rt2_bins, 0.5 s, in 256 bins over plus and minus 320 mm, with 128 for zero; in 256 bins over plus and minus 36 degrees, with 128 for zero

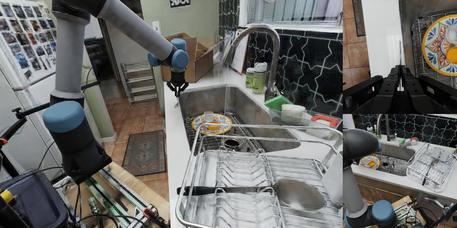R 586 24 309, 8 23 -97, 61 -78 -14, 4. Camera -121 -622 692, 62 63 -47, 66 -74 -13

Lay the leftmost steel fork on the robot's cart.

0 123 133 125 184 171 135 255
